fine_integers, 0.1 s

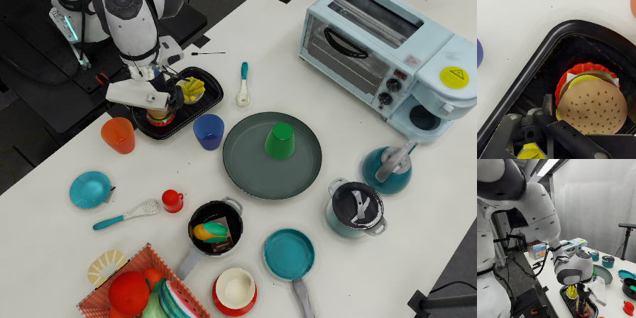R 383 -87 43, 1 0 -100, -87 -50 0, 80. Camera 910 -370 857, -30 34 -89, 75 66 0
38293,-8694,4346,27167,-15764,100,7968

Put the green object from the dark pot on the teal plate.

38071,-8553,8136,27186,-15862,2,7991
